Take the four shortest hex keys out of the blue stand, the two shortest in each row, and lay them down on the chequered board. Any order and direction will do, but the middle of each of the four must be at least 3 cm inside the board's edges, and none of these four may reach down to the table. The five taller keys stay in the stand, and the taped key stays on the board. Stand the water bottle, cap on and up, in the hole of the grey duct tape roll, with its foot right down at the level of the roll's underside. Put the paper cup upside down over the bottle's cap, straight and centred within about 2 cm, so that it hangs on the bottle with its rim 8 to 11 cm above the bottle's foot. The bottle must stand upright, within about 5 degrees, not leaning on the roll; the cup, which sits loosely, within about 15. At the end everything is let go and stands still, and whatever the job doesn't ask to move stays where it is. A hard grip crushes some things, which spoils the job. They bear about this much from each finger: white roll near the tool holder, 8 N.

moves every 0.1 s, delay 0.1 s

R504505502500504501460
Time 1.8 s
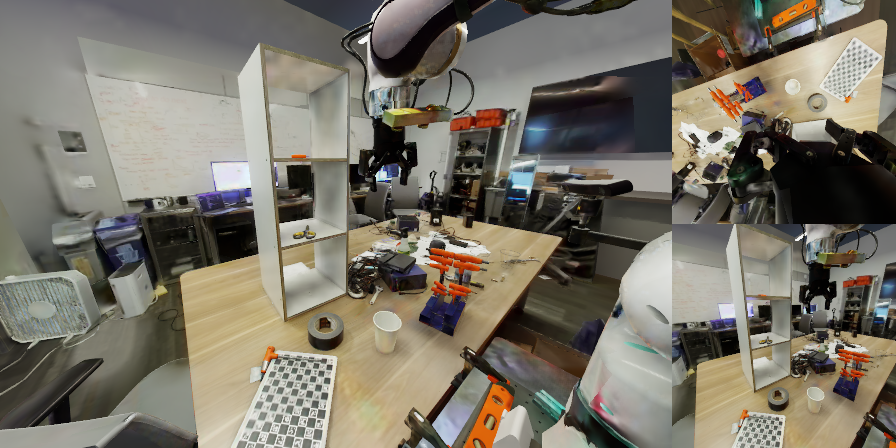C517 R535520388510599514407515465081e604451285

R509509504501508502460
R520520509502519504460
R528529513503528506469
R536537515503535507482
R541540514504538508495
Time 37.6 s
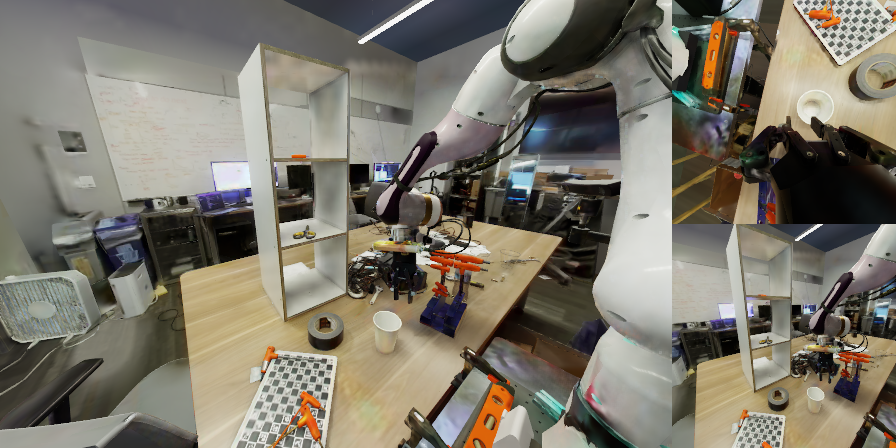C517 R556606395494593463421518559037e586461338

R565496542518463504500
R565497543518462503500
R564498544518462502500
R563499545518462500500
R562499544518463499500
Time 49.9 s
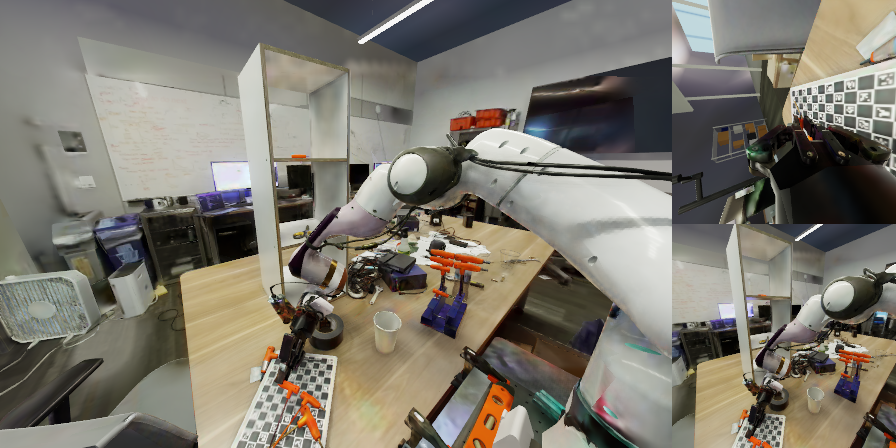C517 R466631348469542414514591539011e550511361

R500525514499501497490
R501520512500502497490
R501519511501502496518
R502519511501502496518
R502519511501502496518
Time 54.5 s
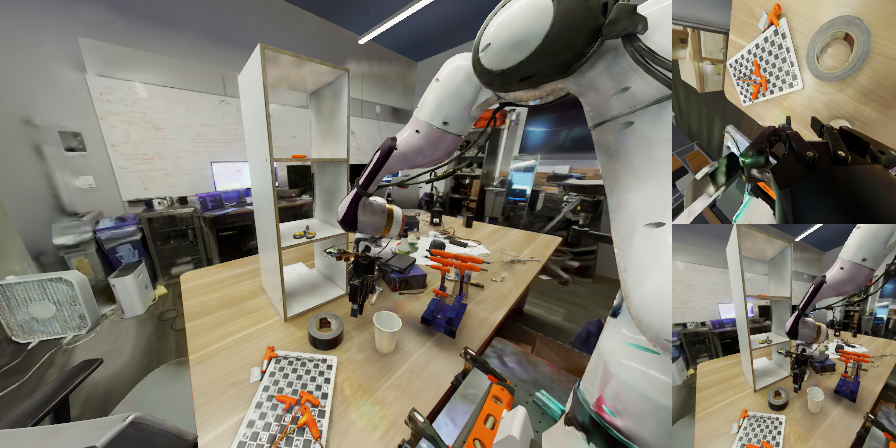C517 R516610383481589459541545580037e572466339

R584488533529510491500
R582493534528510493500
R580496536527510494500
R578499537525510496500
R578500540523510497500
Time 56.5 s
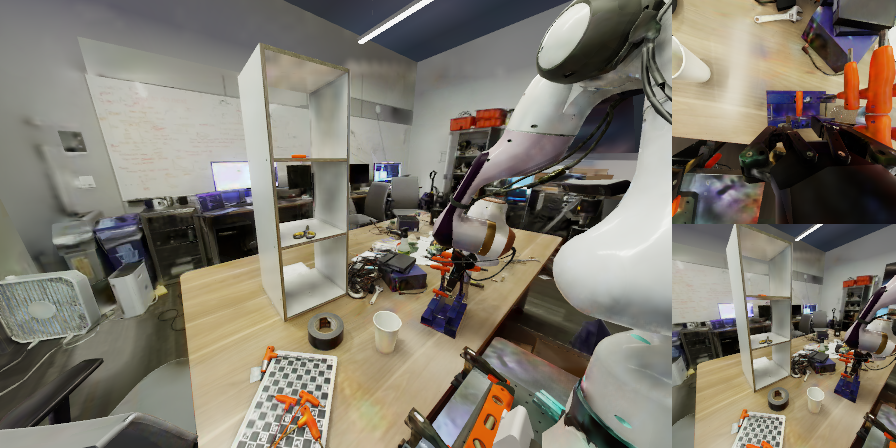C517 R605612422493596526566484574037e605461340

R499499508
R499500504
hold
hold
hold
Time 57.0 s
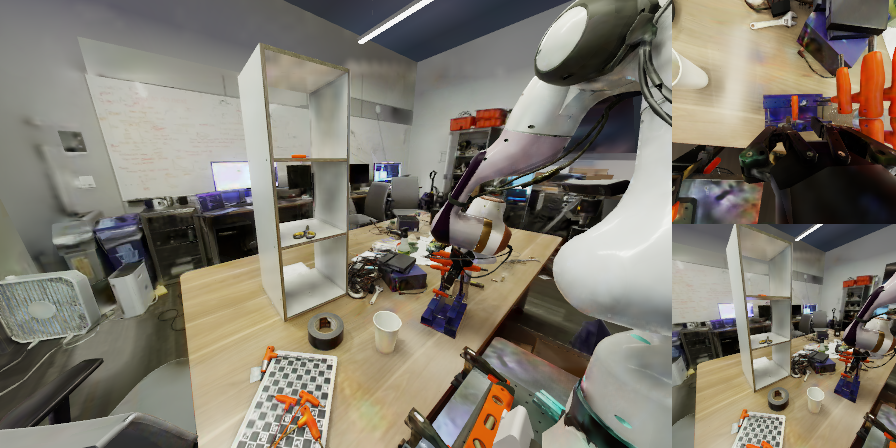C517 R604611424492596527567485573037e605461341

hold
R502499499
R502499499
R502499499
hold
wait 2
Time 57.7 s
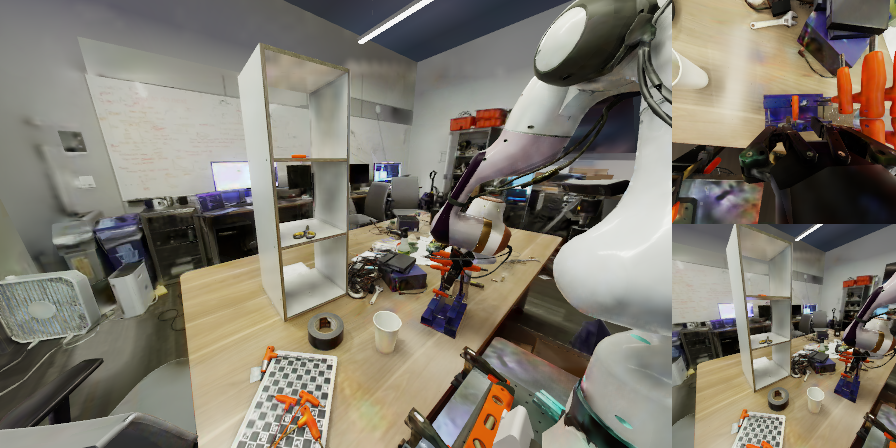C517 R604611424492596527567485573037e605461341

hold
R500508502501498500500
R500516504502496499500
R500517504502496500500
R499522505
R499522507
R499521509
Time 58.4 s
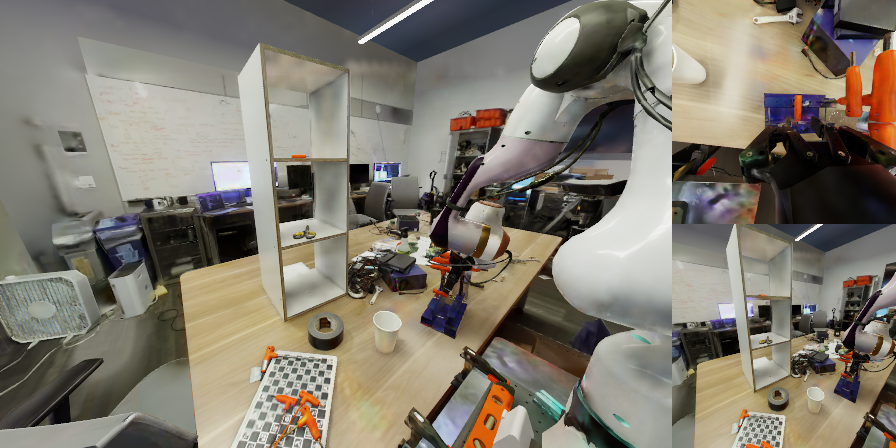C517 R604615424492596527564484575037e607464344

R499518510
R499513509
R499511508
R498510508
R498511508501501500500
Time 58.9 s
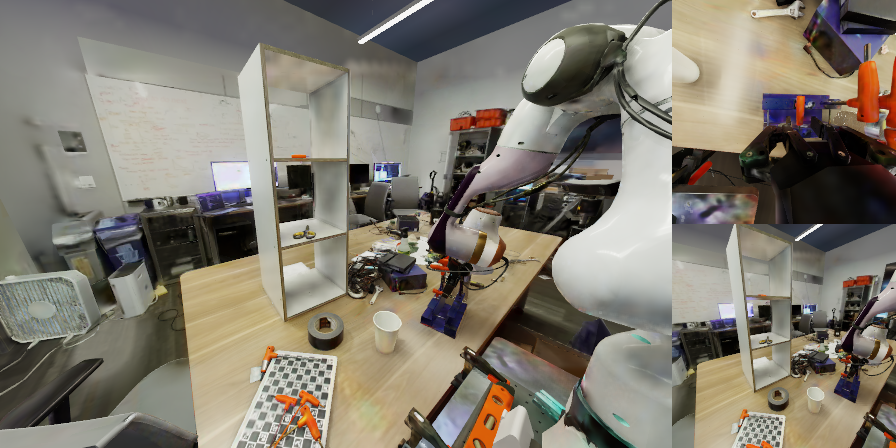C517 R604620425492596527564484575037e608467349

R498509507
R498507504500501501500
R498505502
R499503502
R499503502
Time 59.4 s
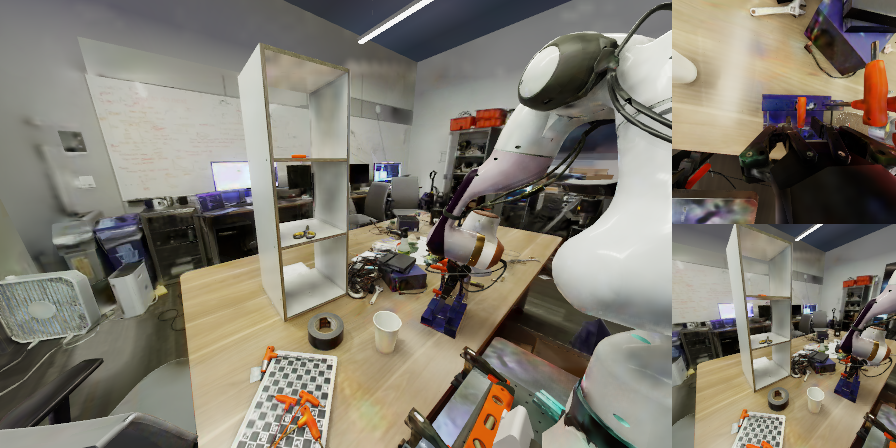C517 R604622426492596527564484575037e609469351

R499502502
R499502502
R499502502
R499502502
R499502502
R499502502
R499502503
R500501502
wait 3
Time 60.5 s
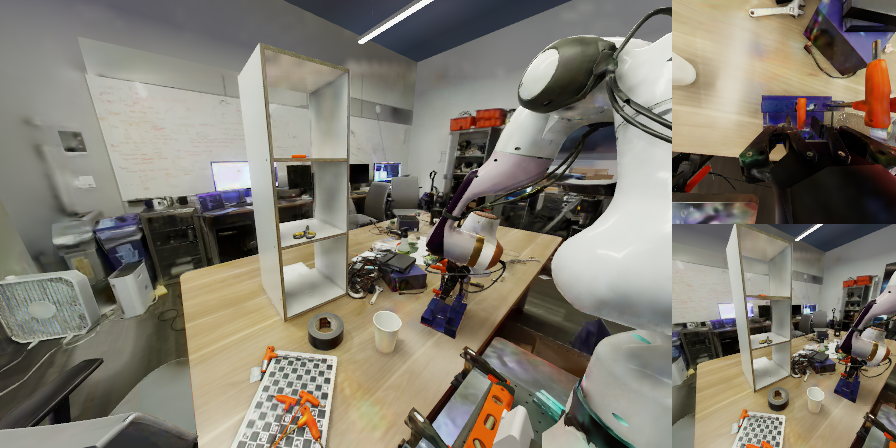C517 R604623426491596527564484575037e609469352

hold
hold
R500499500500500500462
R500499500500500500462
R500499500500500500462
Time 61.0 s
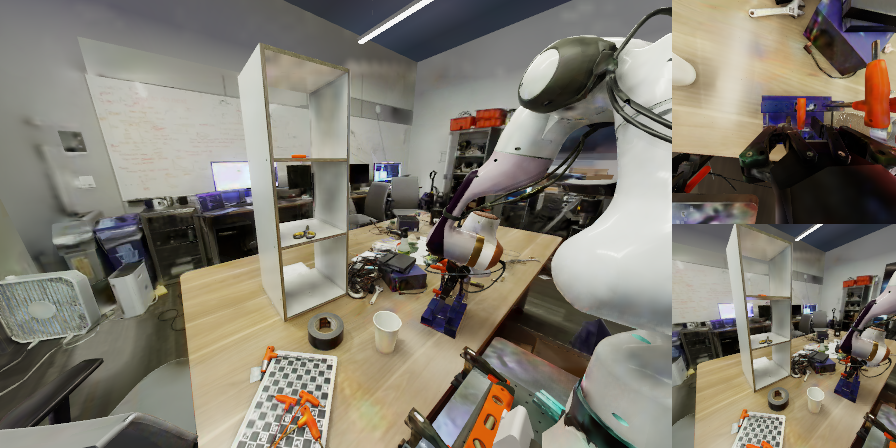C517 R604623426491596527565484575031e609469352

R500499499500500500475
R500499499500500500487
R500499499500500500487
R500499499500500500487
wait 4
R499494496499500500490
R498489493498500500490
R498476493
R498464493
R498450493
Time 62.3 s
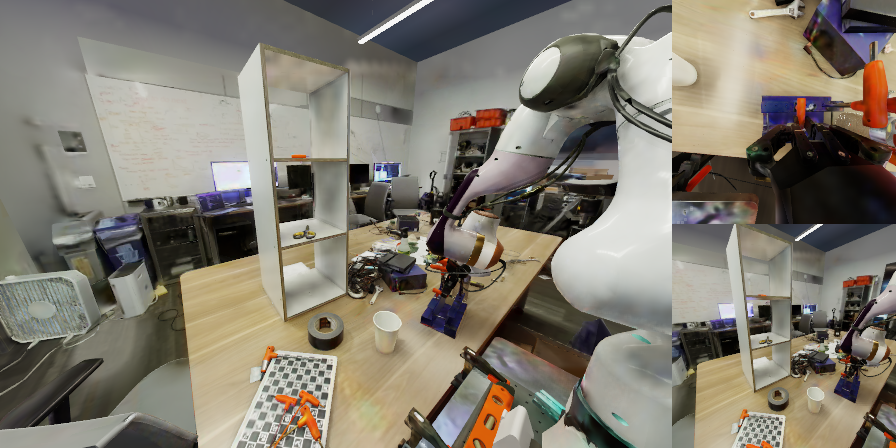C517 R603622426491596527565485575012e609469351

R498440492
R496431490499501500490
R493426488
R478427482497502503490
R464432475496503507490
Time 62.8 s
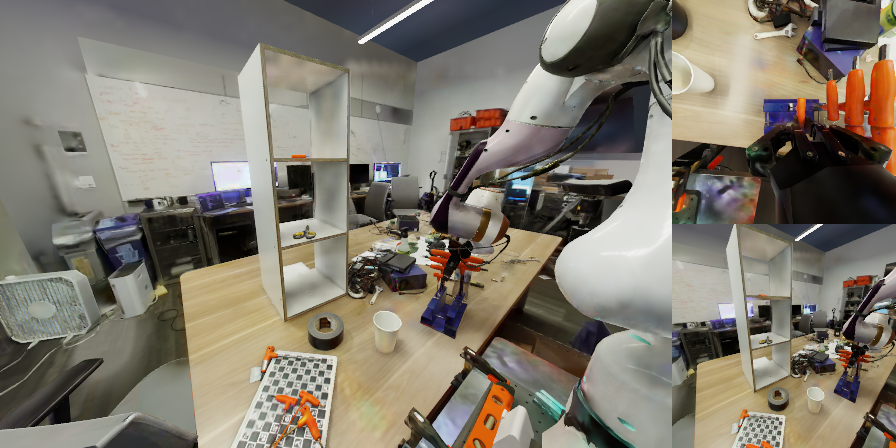C517 R602603427489596526566487574012e603458335

R446448466494503511490
R435462460492504513490
R425480454491505516490
R419491452489506517490
R418500451489506518490
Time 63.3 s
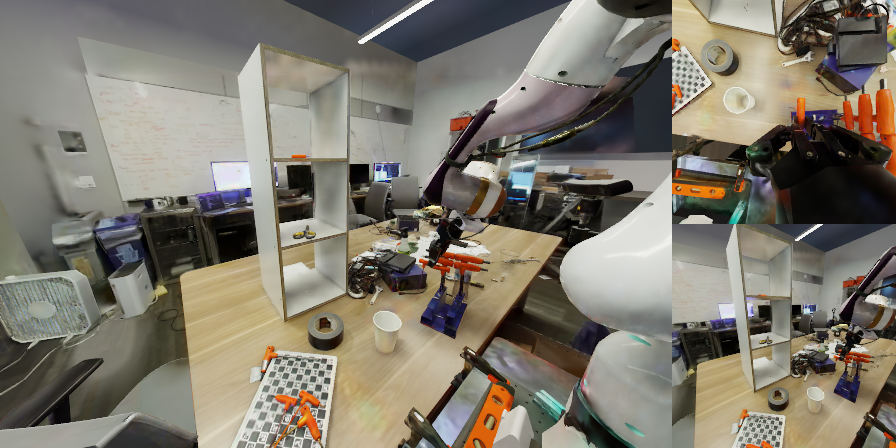C517 R584587419477595519569502572012e597452317

R419504452488506518490
R420508453488506518490
R421510454488505517490
R422514456488504517490
R422520457488504516490
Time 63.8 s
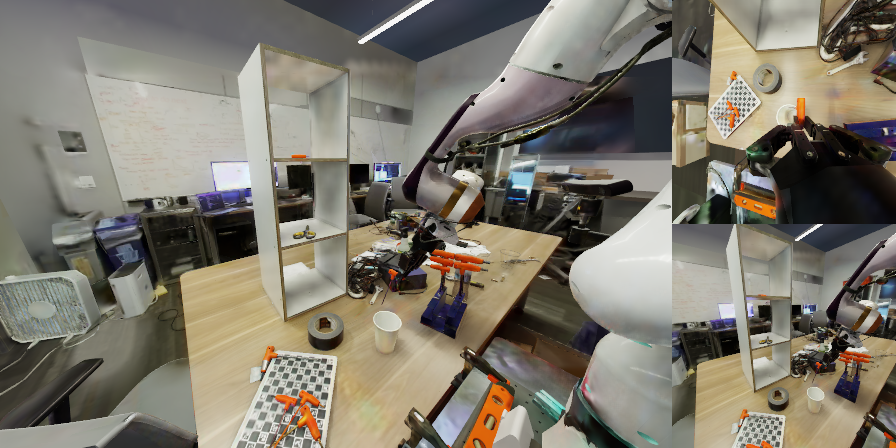C517 R549590401454589507571532562012e592452315

R423526459487503516490
R423531460487503515490
R422534462487503515490
R420535465487504514490
R418537468487504514490
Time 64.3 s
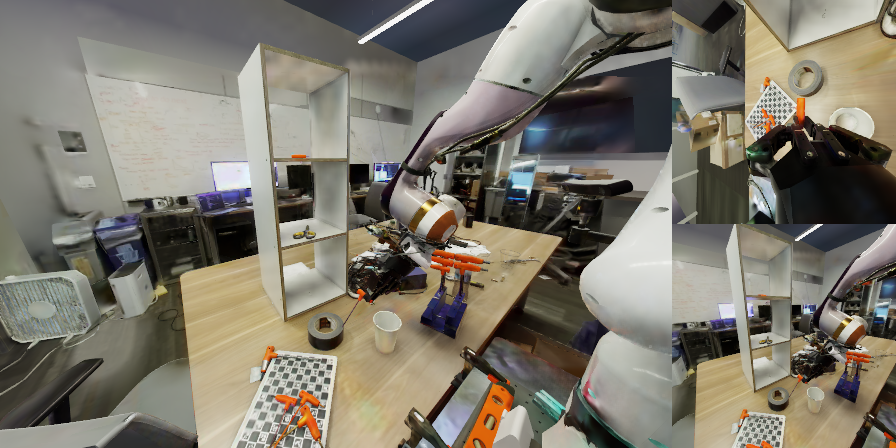C517 R521598383438578497567555550012e587455322

R417540469487504514490
R418544470488504514490
R420549471489505513490
R429555475490505512490
R438560479491505510490
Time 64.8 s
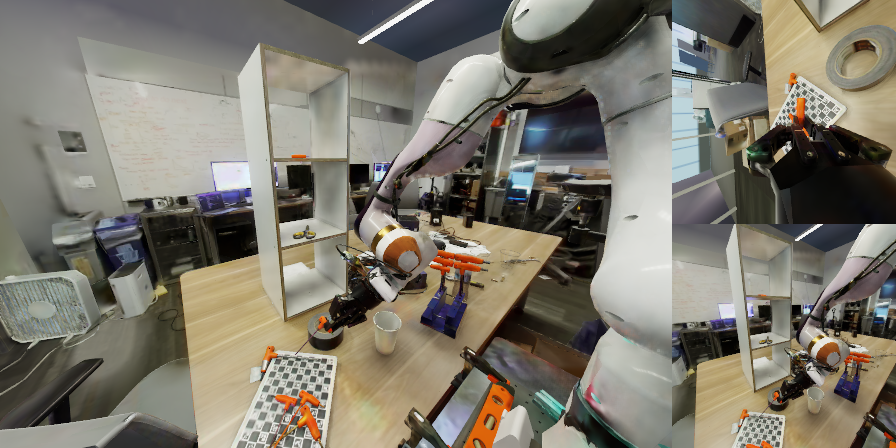C517 R492611368425565490559573535012e576465340

R456563488494503507490
R470563496497503505490
R486557504500501503490
R496551508
R500537509
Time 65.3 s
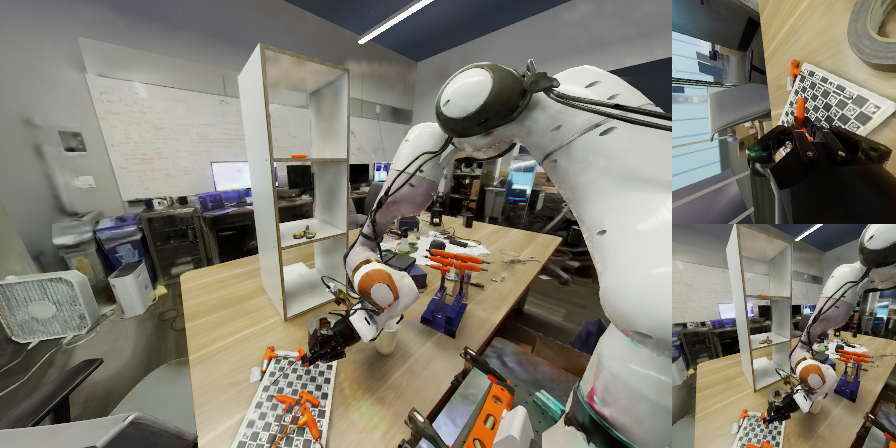C517 R480629361420558487554580526012e567483356

R500526508
R502518505502499499490
R504515502501499497490
R504514501501499497517
R504514501501499497517
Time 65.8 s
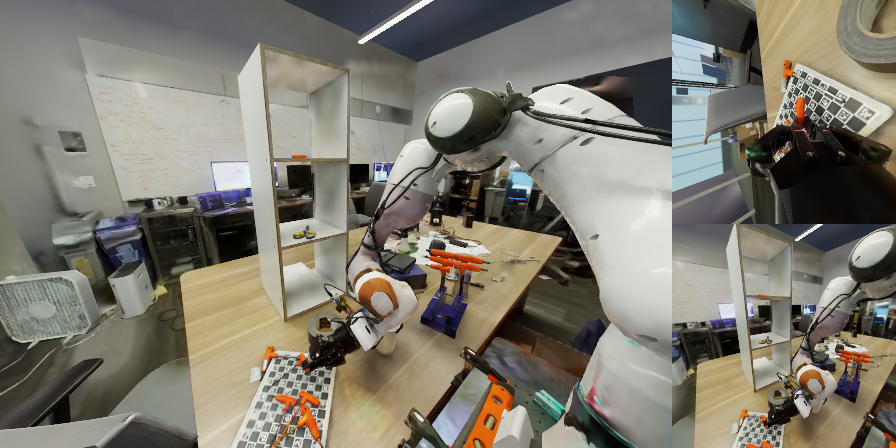C517 R479635363418556488552582525012e566489360

R504514501501499497517
R503513501501499497512
R501511501
R500509501
R499505500
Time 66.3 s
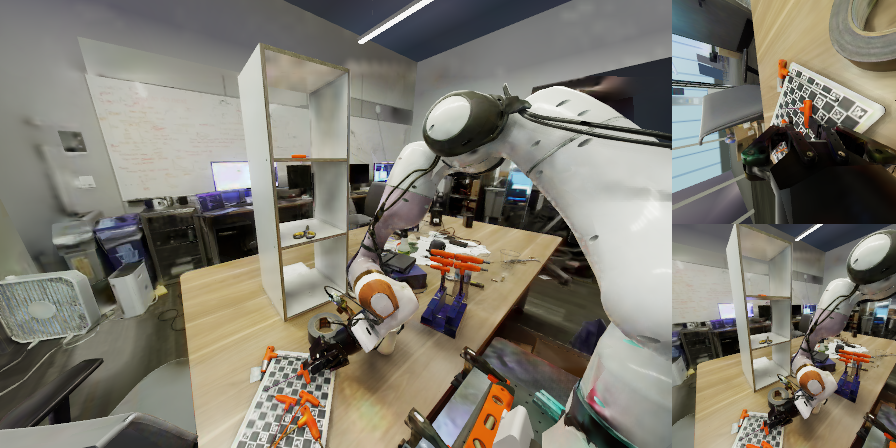C517 R481638363419558488554580525029e565490361

R499502500
hold
hold
R501499501
hold
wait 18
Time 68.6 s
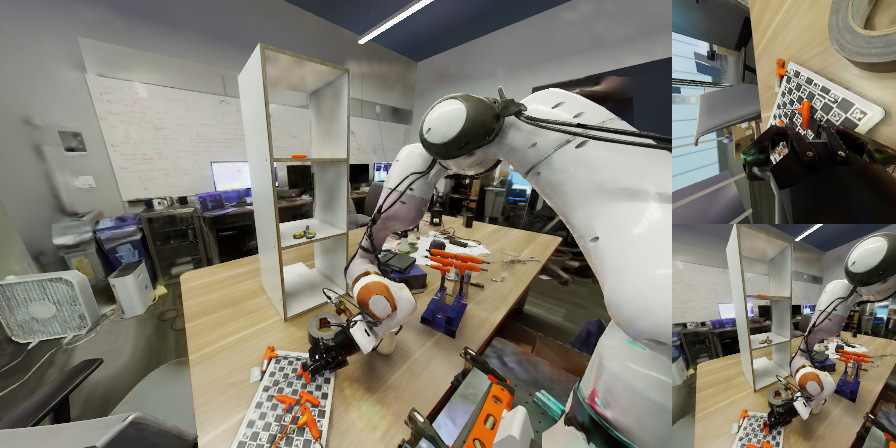C517 R480639364420559488555580526029e564490360

R500498499
R500498498
R500498498
R500499499
R501499499
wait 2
R505493500
R509488500
R522472503502498500520
R534457506504496500520
R549441512509492500520
R560430515512489499509
R569428520515486499500
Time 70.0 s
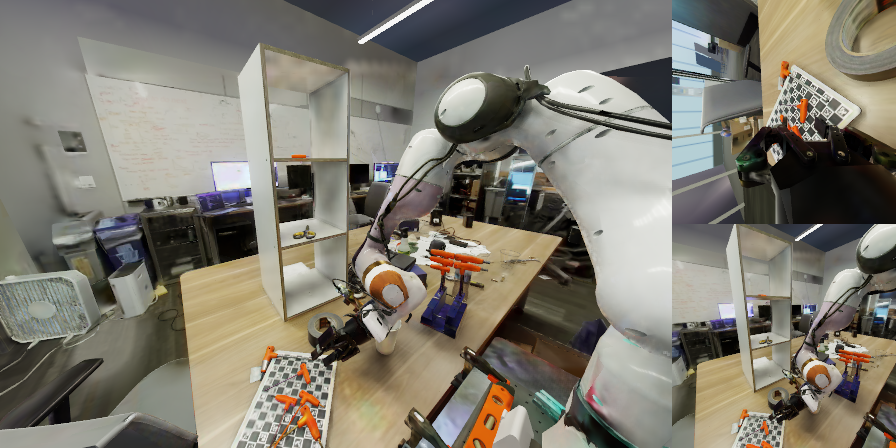C517 R490630366421559486552578535049e571482357

R574430523516484498500
R577437527517483498500
R578443529518482497500
R577450533518482497500
R575454536519481497500
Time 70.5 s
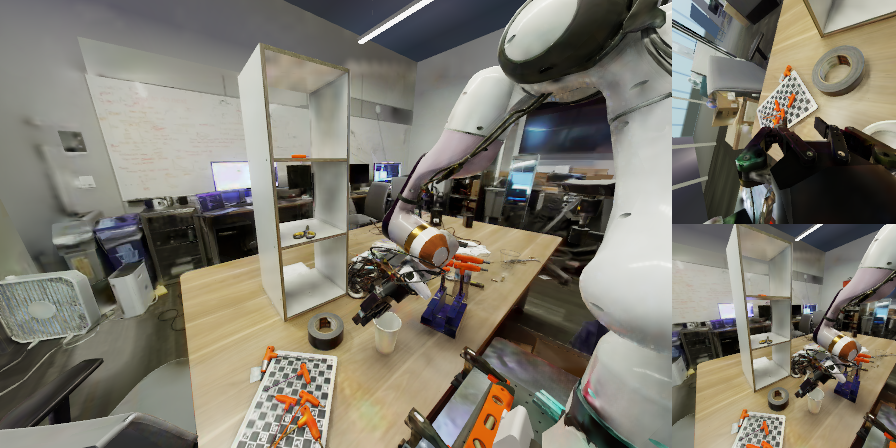C517 R518609377426565481540565565049e586462340

R574458539519480497500
R573461542520479496500
R572464546520479496500
R570465552520478496500
R569467557519477495500
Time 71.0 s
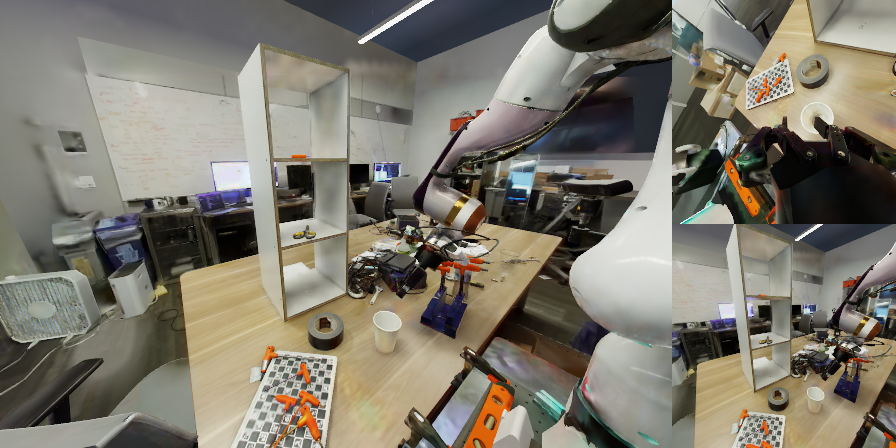C517 R550596390437574478522544587049e596455329

R569469560518476494500
R569471562518476493500
R569473564517475492500
R570477566516475491500
R571481568516474490500
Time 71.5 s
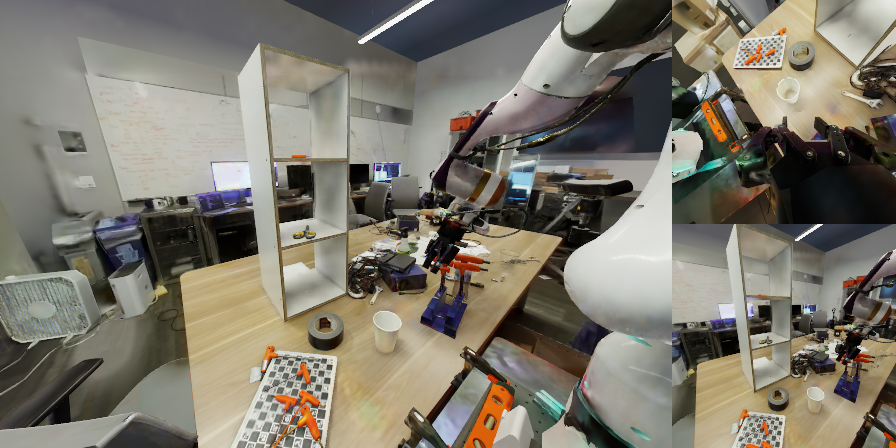C517 R578585408452585479495521598049e601455328

R571486570515474489500
R572491572514473488500
R572495574514473487500
R573498575513473486500
R573505577513473485500
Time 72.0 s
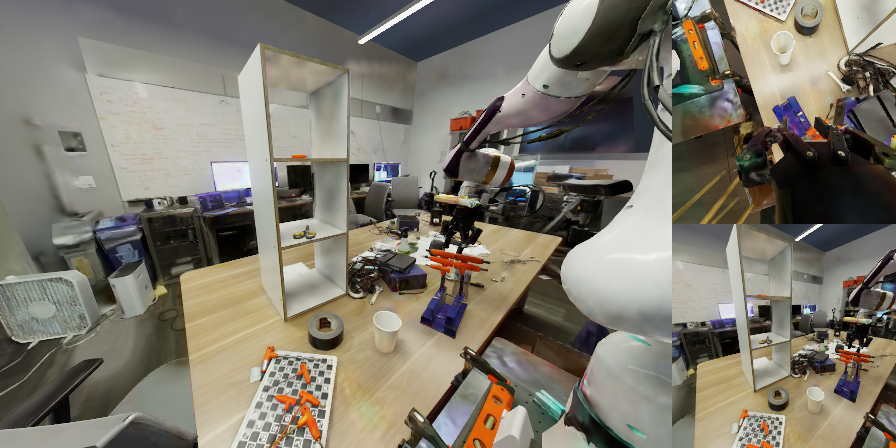C517 R607577428473595485463504593049e604458334

R573512578514473484500
R565524573513475485500
R558534567512478486500
R541535553508484489500
R529532542506489492500
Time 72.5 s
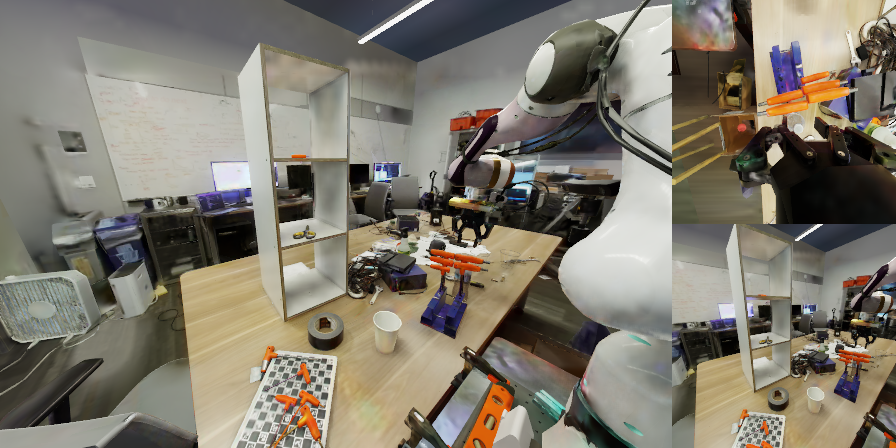C517 R632582448494600496437499577049e608465345

R516520531503493495500
R509509524503496496500
R505502520502498497500
R504499518502499498500
R503499516
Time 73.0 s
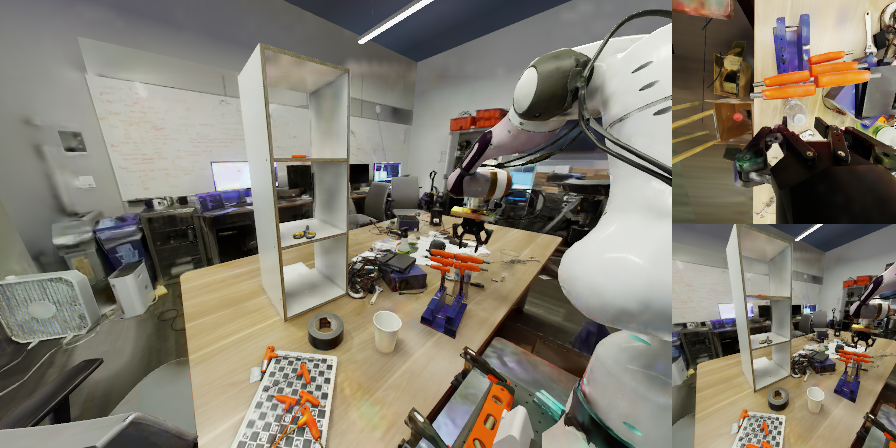C517 R637589453498600498431500573049e609469352

R503500515
R503502513
R502504510
R501504506
R499503503
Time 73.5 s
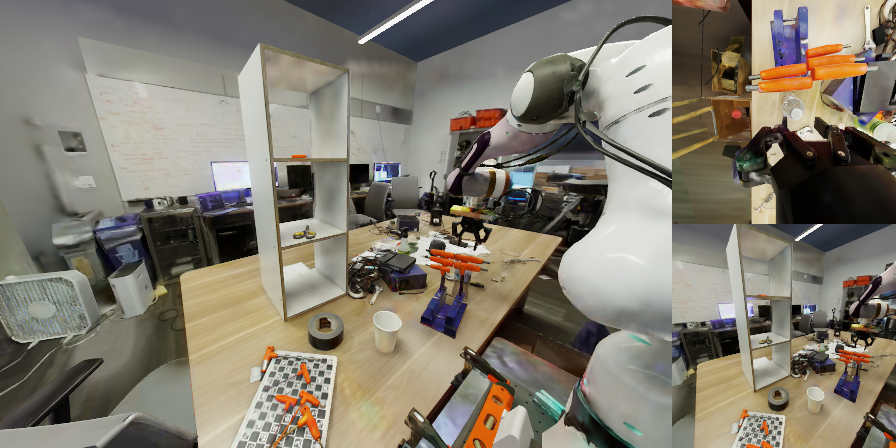C517 R638589457499600500431500572049e609470353

R499500501
R499498499
R500497498
R500498498
R500498498
R499498498
R499498498
R499498498
R499498498
R499498498
R499498498
R499498498
R499498498
R499499498
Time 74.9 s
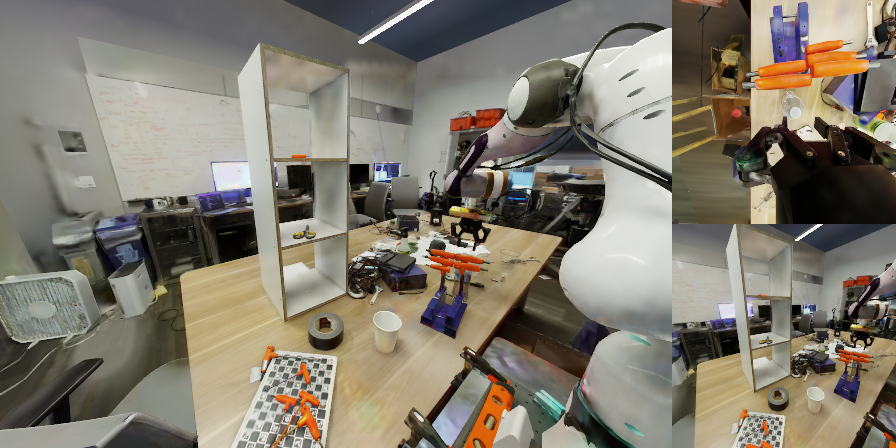C517 R638589458500600500431500572049e608471354

R499499497
R499500497
R499501497
R499501497
R500510498
R500518499501499500500
R501517500
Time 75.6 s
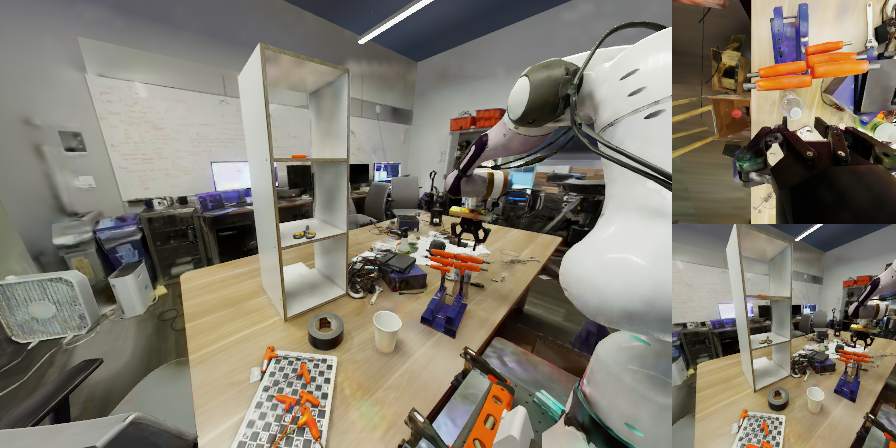C517 R637590457500600499431500572049e608471354

R501520503
R501522505
R501522507
R502523509
R502520510
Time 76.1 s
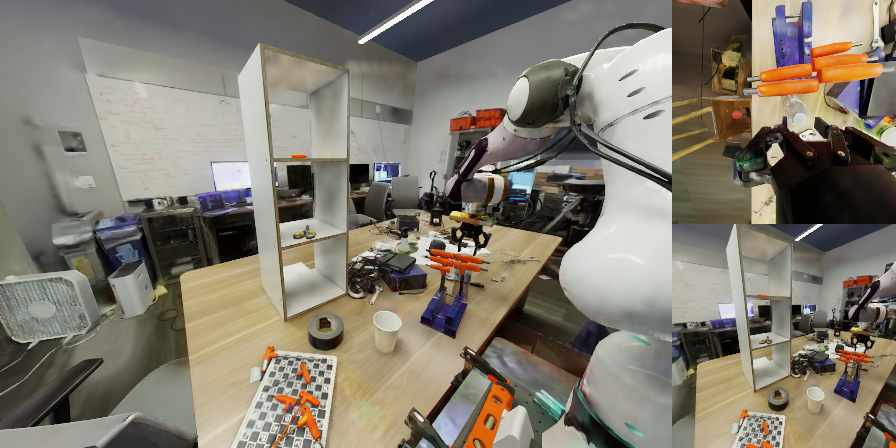C517 R637594455500600499431500572049e608471354

R502519510
R502518510
R501518510
R501516510
R501514509501500501500
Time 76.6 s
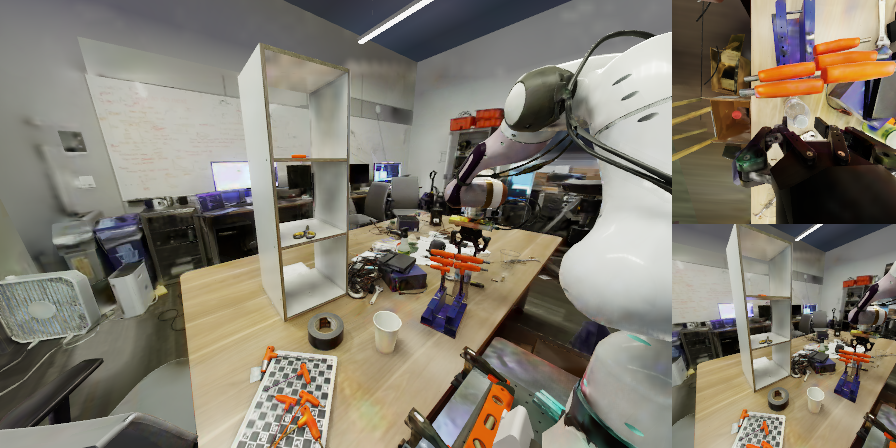C517 R638597455500600499431501572049e609473356

R501512507
R501510508
R501509508
R501509508
R501509508
R501509508
R501509508
R501509508
R501507508
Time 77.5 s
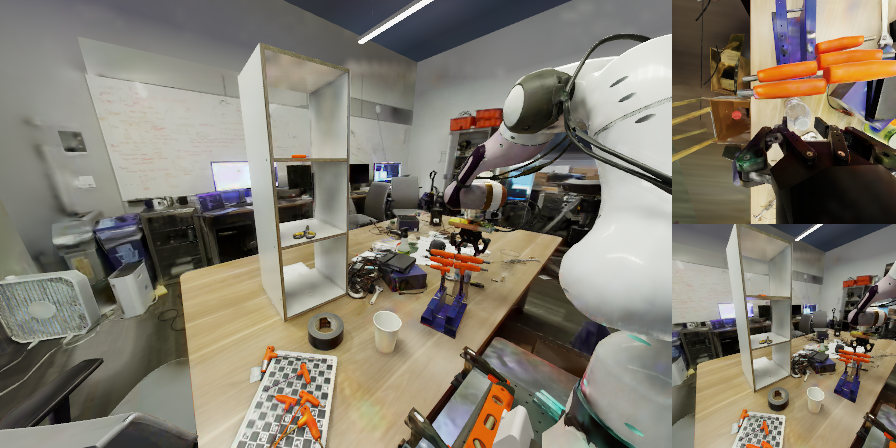C517 R638600455500600499431501572049e609474357

R500504507
R500500506
R500498505
R500498502
hold
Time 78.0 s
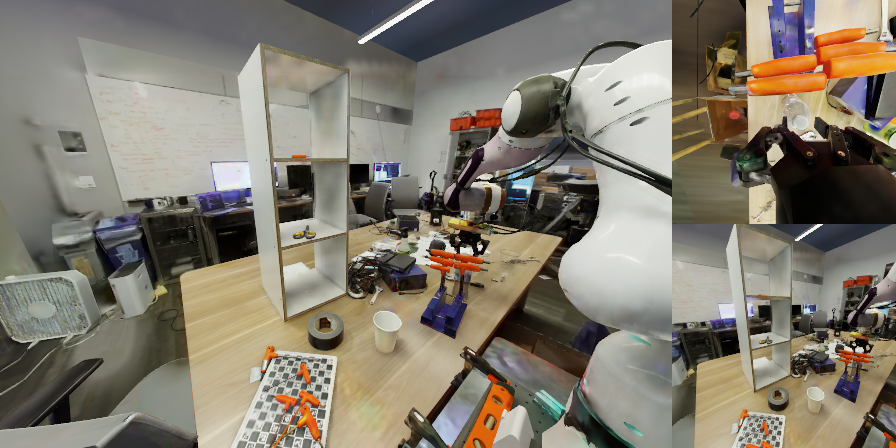C517 R638601457500600500431500572049e609475358

hold
R499500498
R499500498
R499500498
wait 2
R500499499499500500460
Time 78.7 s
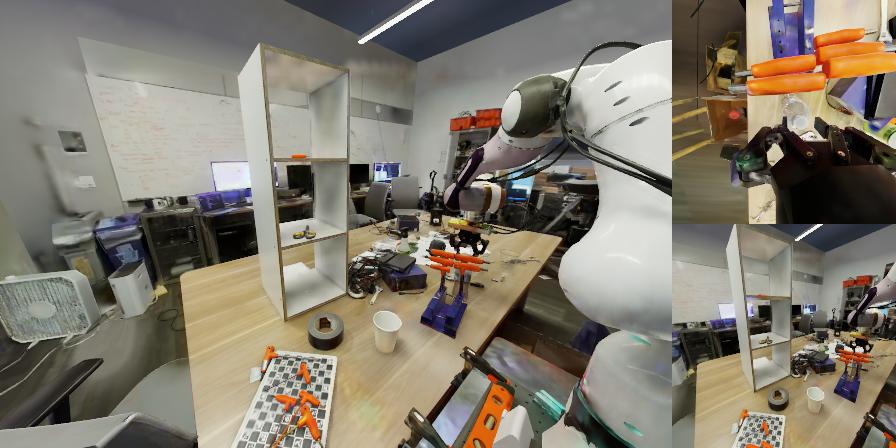C517 R638601457499600500431500572049e609475358

R500499500500500500460
R500499500500500499460
R500499500500500499463
R500500500500500499474
R500500500500500499474
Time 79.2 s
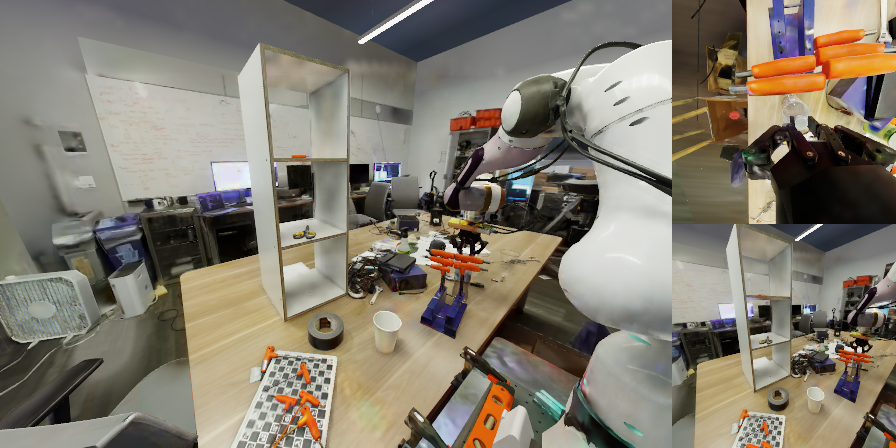C517 R638601457499600500431500572025e609475358

R500500500500500499474
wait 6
R502500500
R503500500
R503500500
R502500500
hold
hold
hold
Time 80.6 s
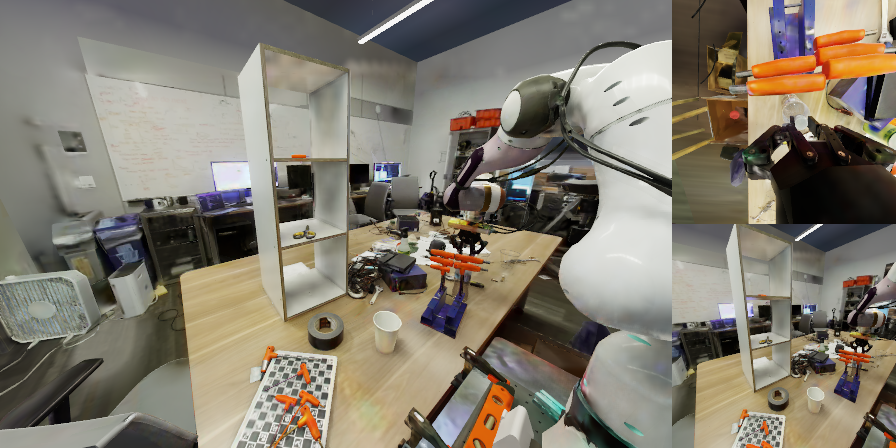C517 R638601457500600500431500572025e609475358

hold
hold
hold
R500494499
R500488499
R499473500
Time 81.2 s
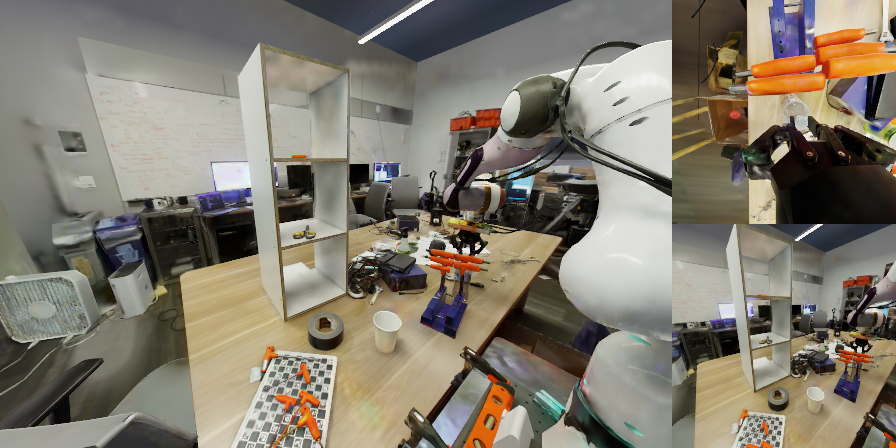C517 R638601457500600500431500572025e609475358

R497459500
R490441504499498501490
R483429508499497501490
R472423518499495501490
R464422525499494501490
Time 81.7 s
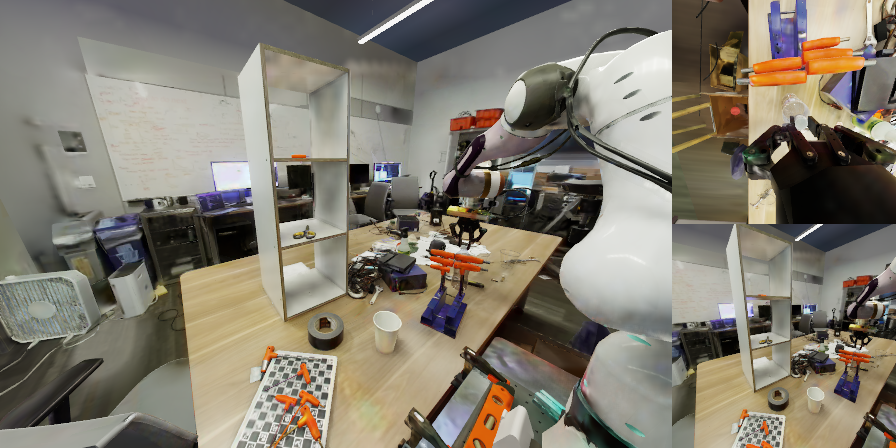C517 R637589461501600501430500571025e608472355

R453431532499492501490
R446440537499490501490
R436454537499488501490
R431467538499487500490
R425483530499486500490
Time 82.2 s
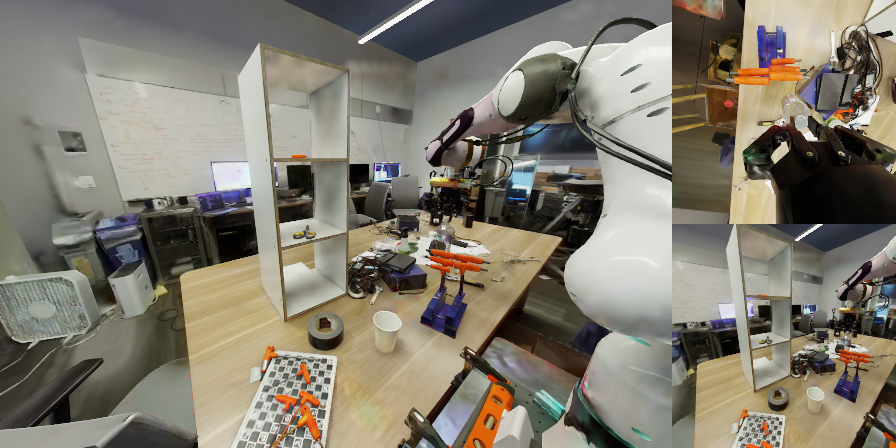C517 R616560473500600502422499562025e602471354

R421494522499485500490
R420501503499484501490
R420502487498484501490
R424501468498483501490
R427500454498483501490
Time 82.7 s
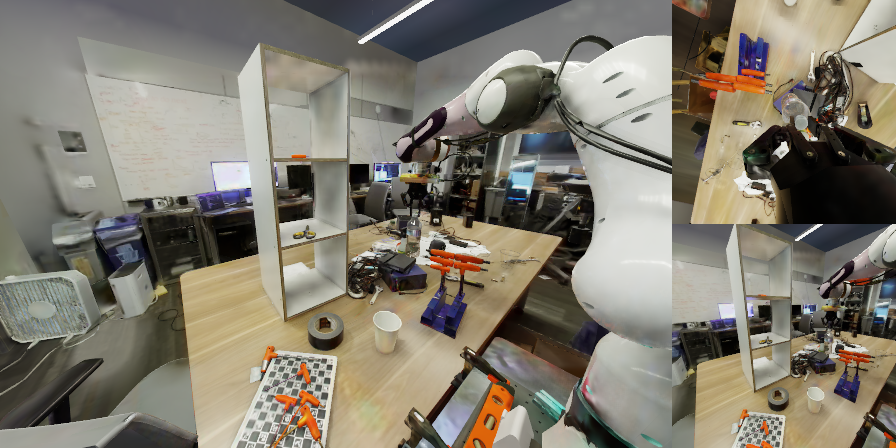C517 R585558478501600502411500546025e594474357

R431499440498482501490
R435497431499481500490
R438496425499480500490
R440496423500480500490
R441498422500479501490
